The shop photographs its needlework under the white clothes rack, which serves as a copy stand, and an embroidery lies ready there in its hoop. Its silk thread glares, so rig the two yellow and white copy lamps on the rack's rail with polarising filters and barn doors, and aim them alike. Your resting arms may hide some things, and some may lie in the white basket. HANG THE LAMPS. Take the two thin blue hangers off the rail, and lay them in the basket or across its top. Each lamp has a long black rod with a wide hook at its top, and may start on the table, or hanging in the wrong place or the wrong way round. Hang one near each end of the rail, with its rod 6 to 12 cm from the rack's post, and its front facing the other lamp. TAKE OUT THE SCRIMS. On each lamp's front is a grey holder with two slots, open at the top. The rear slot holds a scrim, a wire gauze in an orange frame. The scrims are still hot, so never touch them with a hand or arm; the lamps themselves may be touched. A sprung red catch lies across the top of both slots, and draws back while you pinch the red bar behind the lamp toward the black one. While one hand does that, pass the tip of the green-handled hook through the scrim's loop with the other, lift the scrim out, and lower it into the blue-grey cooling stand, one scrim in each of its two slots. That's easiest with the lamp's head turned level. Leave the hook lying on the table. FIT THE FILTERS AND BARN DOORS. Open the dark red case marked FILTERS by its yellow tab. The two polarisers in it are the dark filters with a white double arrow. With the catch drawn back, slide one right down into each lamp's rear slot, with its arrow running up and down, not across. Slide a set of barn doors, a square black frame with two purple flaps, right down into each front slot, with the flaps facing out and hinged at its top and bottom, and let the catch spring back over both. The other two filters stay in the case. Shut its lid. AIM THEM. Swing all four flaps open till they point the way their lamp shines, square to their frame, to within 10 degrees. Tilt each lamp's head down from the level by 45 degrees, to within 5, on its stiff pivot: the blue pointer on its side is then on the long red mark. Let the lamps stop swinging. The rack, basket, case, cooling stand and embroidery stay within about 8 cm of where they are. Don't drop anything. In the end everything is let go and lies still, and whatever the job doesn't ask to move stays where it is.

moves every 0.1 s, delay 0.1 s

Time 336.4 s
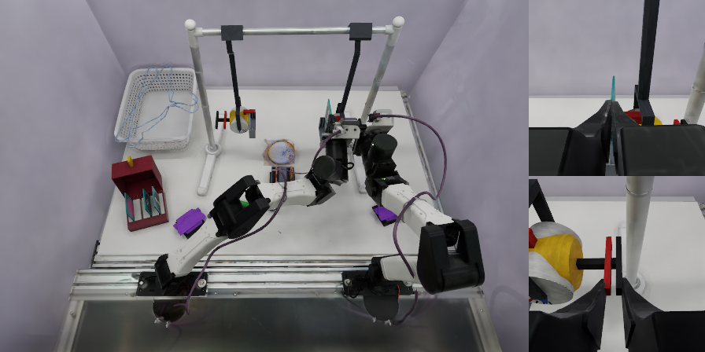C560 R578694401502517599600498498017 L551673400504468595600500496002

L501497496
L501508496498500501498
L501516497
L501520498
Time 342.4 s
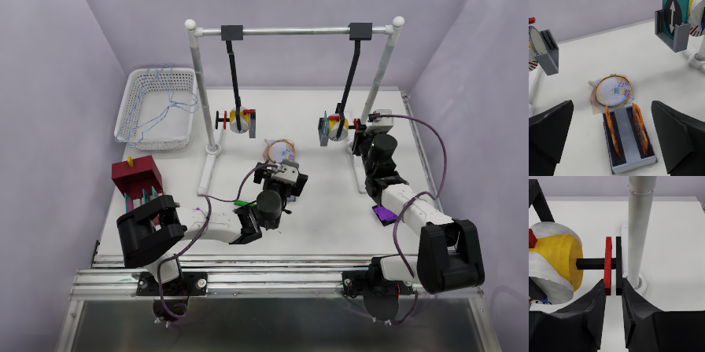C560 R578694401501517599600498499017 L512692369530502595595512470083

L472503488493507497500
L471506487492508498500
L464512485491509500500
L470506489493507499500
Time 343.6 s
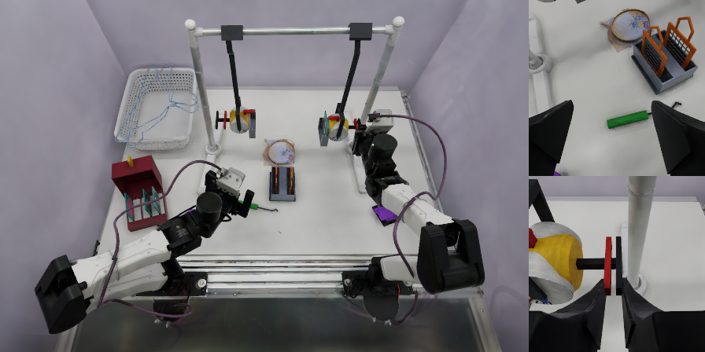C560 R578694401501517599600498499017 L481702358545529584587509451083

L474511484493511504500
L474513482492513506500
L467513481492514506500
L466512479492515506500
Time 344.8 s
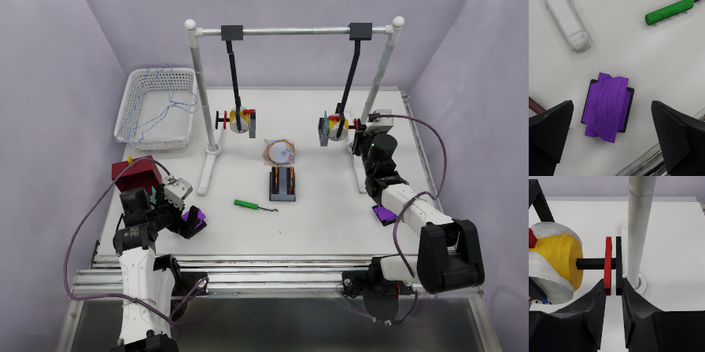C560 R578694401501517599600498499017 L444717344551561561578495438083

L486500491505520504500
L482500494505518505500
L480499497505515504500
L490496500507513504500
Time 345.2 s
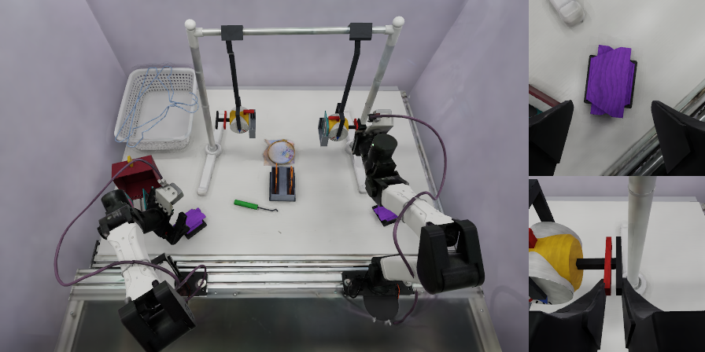C560 R578694401501517599600498499017 L439721340558565549570492429083

L499497504509510503500
L504498508510508503500
L505501510508506502500
L506505509506504501500
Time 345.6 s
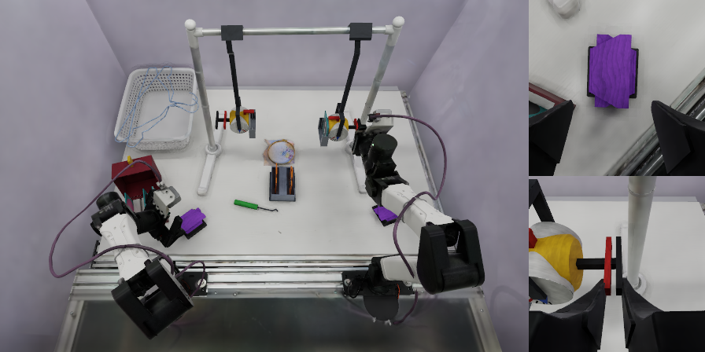C560 R578694401501517599600498499017 L438722339559566546565495424083

L505506509506503501500
L503506510506501501500
L501505510505500501500
L501505510504500500500
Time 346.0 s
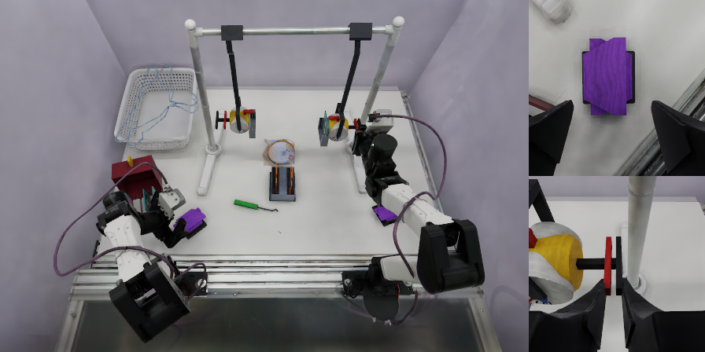C560 R578694401501517599600498499017 L440725339561565545562496422083

L500503509504500500500
L499501508504499500500
L498500507504499500500
L499500507503499500500
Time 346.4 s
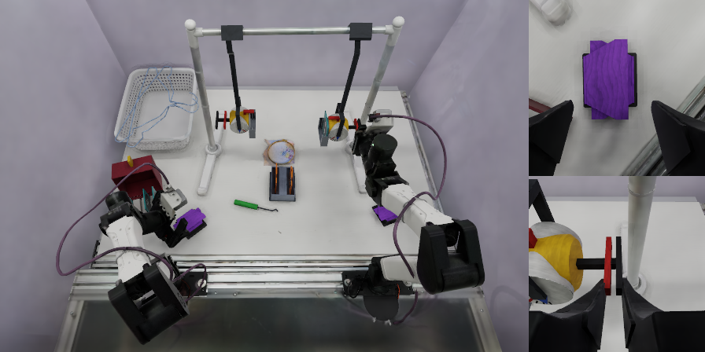C560 R578694401501517599600498499017 L440726340560565546562497422083

L499499506503500500500
L499499506503500500500
L499499505
L500499504
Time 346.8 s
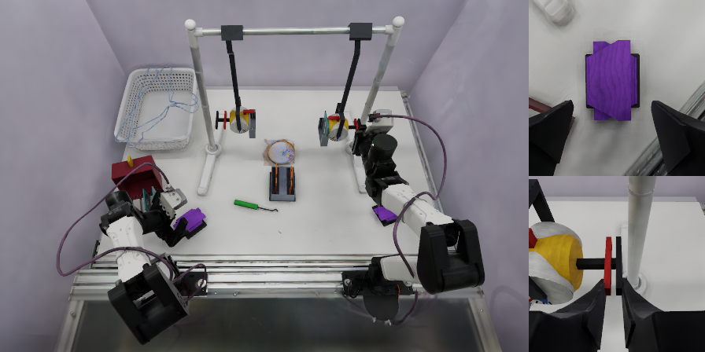C560 R578694401501517599600498499017 L440726341560565547563498422083

L501499502
L501499501
L502499500
L502499500
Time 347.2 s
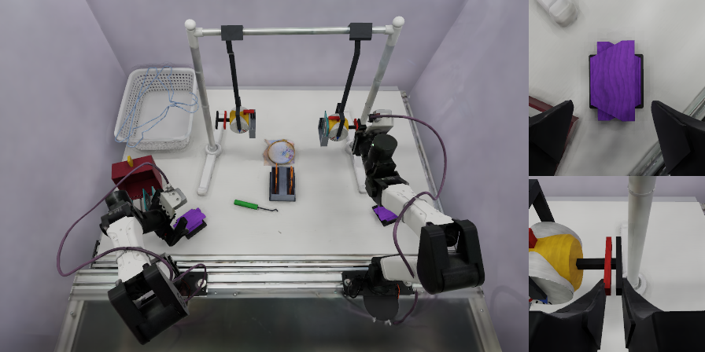C560 R578694401501517599600498499017 L440726342559565547563499422083

L502499500
hold
hold
hold
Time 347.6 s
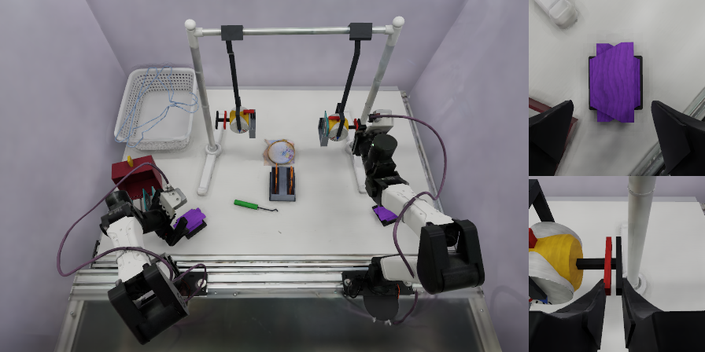C560 R578694401501517599600498499017 L440726342560564548563499422083

hold
L504505502
L508511504
L510517506
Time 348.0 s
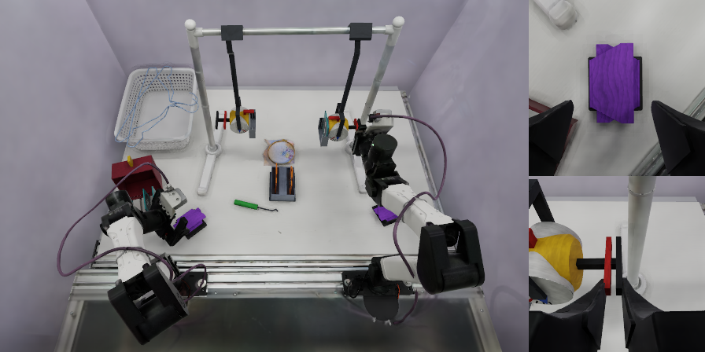C560 R578694401501517599600498499017 L442727342561564546562498421083

L507517509500499501500
L502514512501497502500
L499512513501497502500
L497510511500496503500
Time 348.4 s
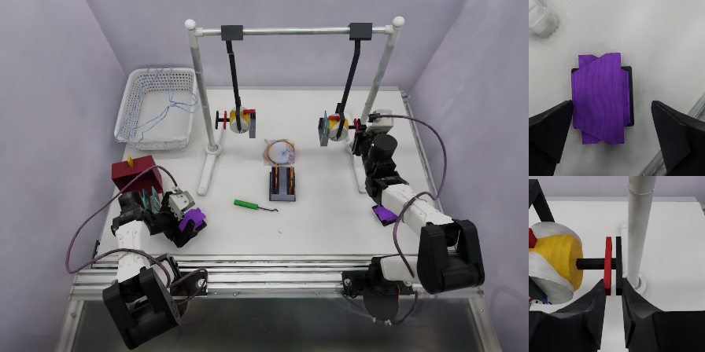C560 R578694401501517599600498499017 L446732343564562545560496420083

L496510509500496503500
L496509509501497504500
L495509510502497505500
L495510510502497505500
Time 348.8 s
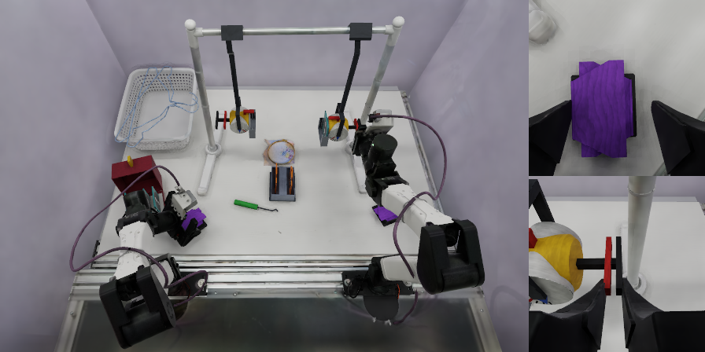C560 R578694401501517599600498499017 L448734344565561545560495420083

L494509509502497506500
L492507508501497506500
L491504507501497506500
L491503506501497505500
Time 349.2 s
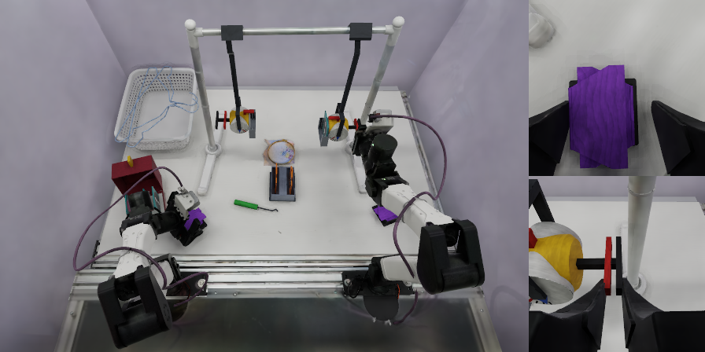C560 R578694401501517599600498499017 L448736345564561546560496420083

L491503505500497505500
L491503504500497505500
L493503503500497504500
L495502502500498503500
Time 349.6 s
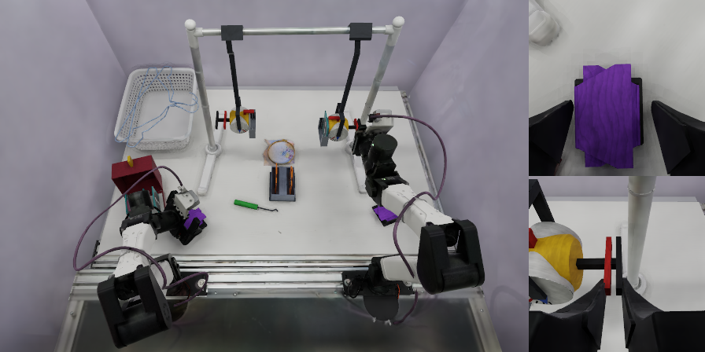C560 R578694401501517599600498499017 L447736346562563547562498421083

L497501501
hold
hold
hold
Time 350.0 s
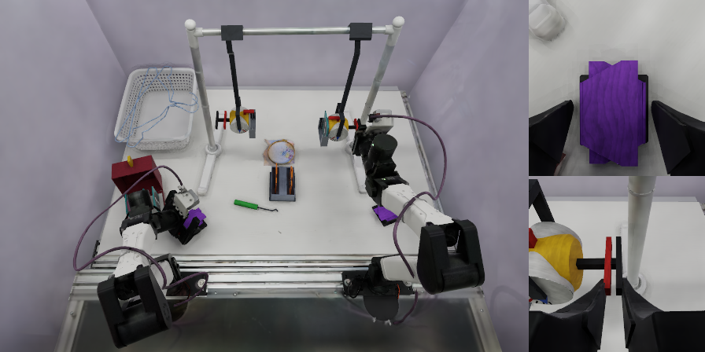C560 R578694401501517599600498499017 L446737346560564548563499422083

hold
L501499500500501500460
L501499500500501500460
L501499500500501500460
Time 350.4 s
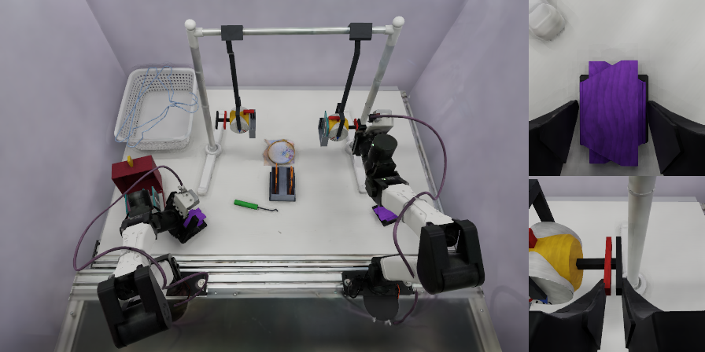C560 R578694401501517599600498499017 L446737346560564548563499422061

L501499500500500500460
L500499500500500500460
L500499500500500500460
hold
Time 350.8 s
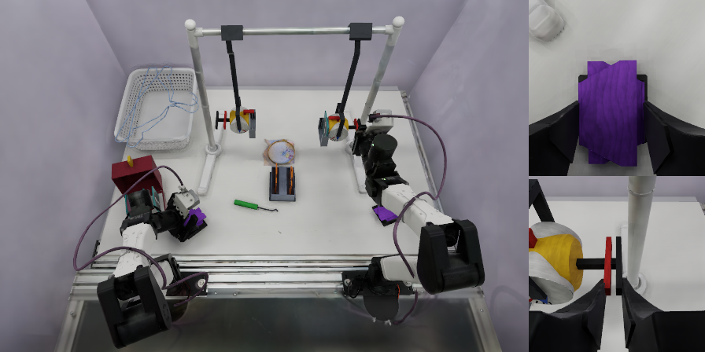C560 R578694401501517599600498499017 L446737346560564547562499422062

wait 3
R500494493498500500490 L500485501501500500490
R500488486496500500490 L500471502502500500490
R500486479493500500490 L502457503502499499490
R499486477492500500490 L504449505501499498490
R497486481492499501490 L507456500497498497490
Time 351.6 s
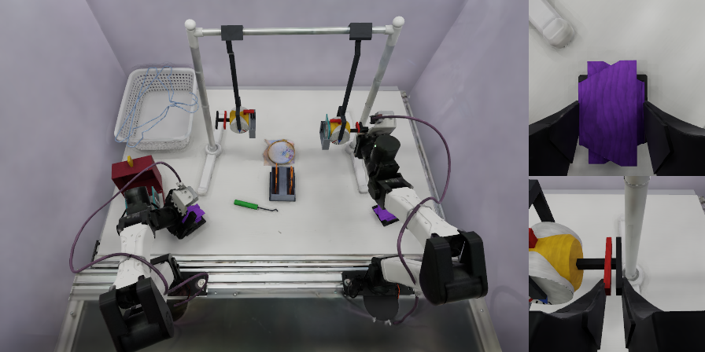C560 R579693396502523597600498499017 L446726348559563551563504422062

R496486481492499501490 L518466503492496491490
R497485479492500501490 L526473507488492487490
R496485481493500501490 L526478510488491487490
R497484480492500501490 L527476517488487485490
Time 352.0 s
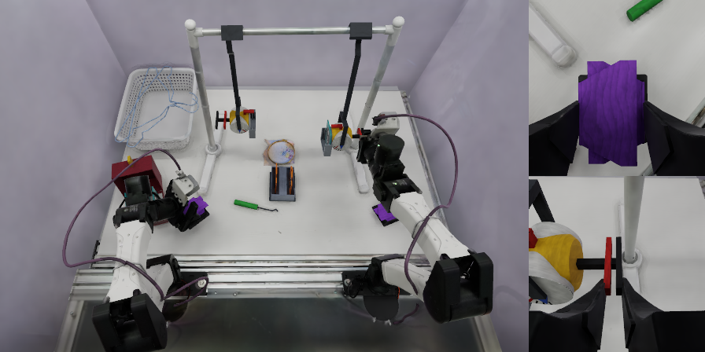C560 R578691389502531595600498499017 L454718347565562545562491422062

R497483478491500501490 L527472524490485485490
R497484481492500501490 L523474525493486487490
R497487480491500500490 L526472527493485486490
R498490479491500500490 L528470530492484484490
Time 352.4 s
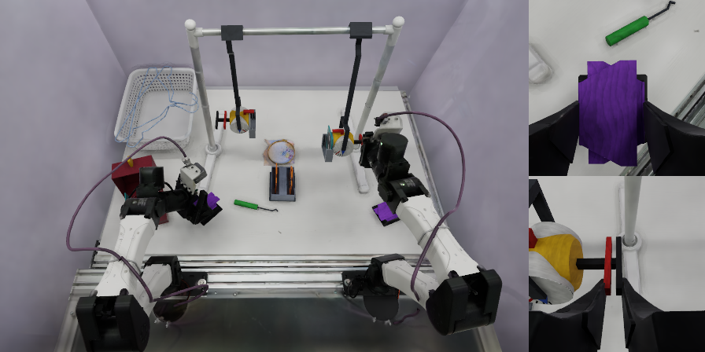C560 R578689383502540592600498499017 L462714350568560543567474430062

R498492481492500500490 L524472528494485486490
R498494487494500500490 L527469530495486485490
R498496492496499500490 L529466531495485484490
R498497495497499500490 L525469530496486486490
